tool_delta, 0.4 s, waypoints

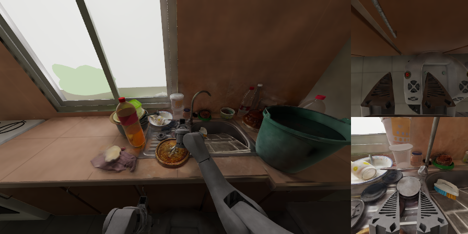R 36 538 616, 4 58 81, 100 2 -6, 65. L -196 859 153, 0 98 17, 100 0 -2, 119. Base. Camera 556, -2 55 84, 100 3 0

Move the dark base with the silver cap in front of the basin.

R503500501500501500501 L500500500500500500500 B500500500
